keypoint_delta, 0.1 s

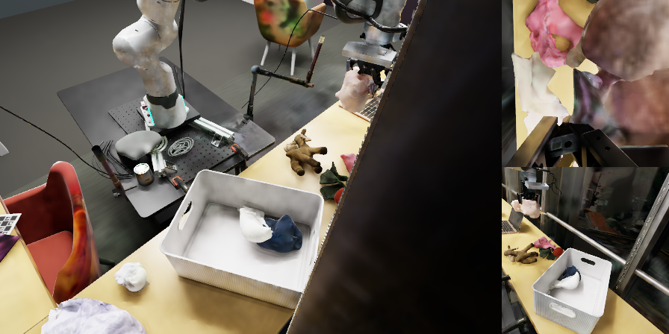R 368 524 808, 6 100 -2, -80 6 60, 62. Camera 827, 0 74 67, 100 0 0

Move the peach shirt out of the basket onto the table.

R556492555468503532523496476
